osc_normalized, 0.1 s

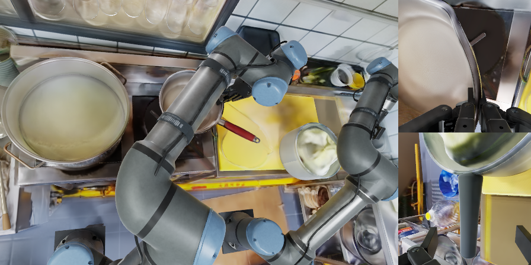R 353 -892 194, -66 17 -73, 74 0 -67, 87. L 469 -159 296, -4 29 -96, 12 -95 -30, 5. Camera 147 190 1036, 26 -32 -91, -9 -95 31

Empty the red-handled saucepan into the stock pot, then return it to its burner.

[0.000, 0.000, 0.000, 0.000, 0.000, 0.000, -1.00, 0.010, 0.000, -0.060, 0.000, 0.000, 0.000, 1.00]
